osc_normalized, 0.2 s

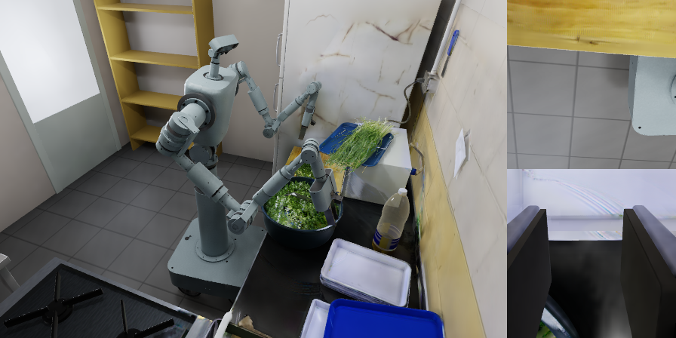R 619 -383 247, 36 -10 -93, -25 -97 0, 25. L 428 412 175, -18 -1 -98, -1 -100 1, 88. Base. Head -17 49. Camera 526 -1263 1045, -19 80 -56, 97 23 0

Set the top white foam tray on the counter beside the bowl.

[0.048, -0.075, -0.017, 0.004, 0.002, -0.016, 0.45, 0.000, 0.000, 0.000, 0.000, 0.000, 0.000, -0.99, 0.000, 0.000, 0.000, 0.000, 0.000]
